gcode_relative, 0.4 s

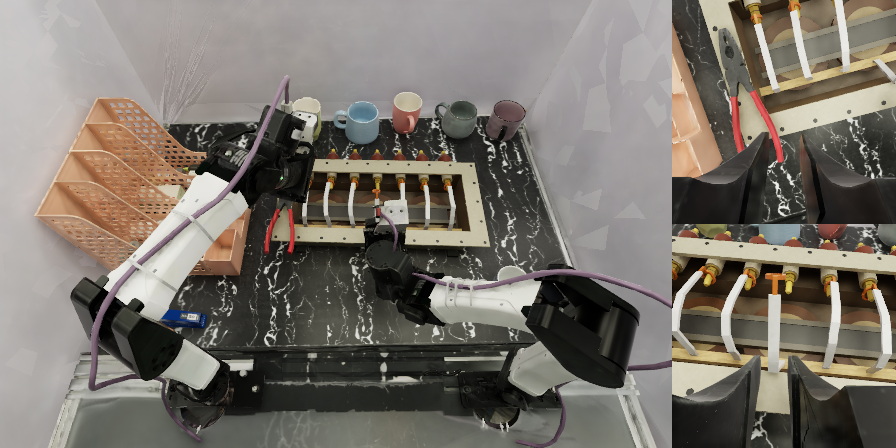R 322 -47 147, 99 3 -15, 4 -100 3, 22. L 343 125 249, 62 -19 -76, -29 -96 0, 22. Camera -94 31 847, 51 2 -86, 1 -100 -2

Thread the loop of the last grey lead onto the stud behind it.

T1 G91 G1 X7.0 Y3.1 Z-3.3 A0.1 B-1.5 C0.4 S28.1
T2 G91 G1 X0.0 Y0.0 Z0.0 A0.0 B0.0 C0.0 S23.2
